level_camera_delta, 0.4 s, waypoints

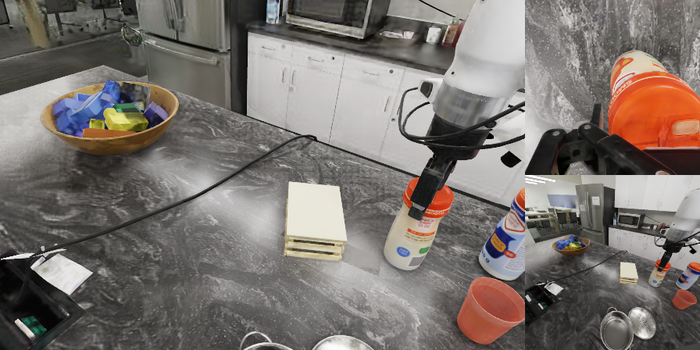R 299 379 446, -1 100 0, -63 0 -78, 87. Camera 517, 3 59 80, 100 -5 0

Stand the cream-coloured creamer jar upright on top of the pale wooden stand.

R500500500500500500461
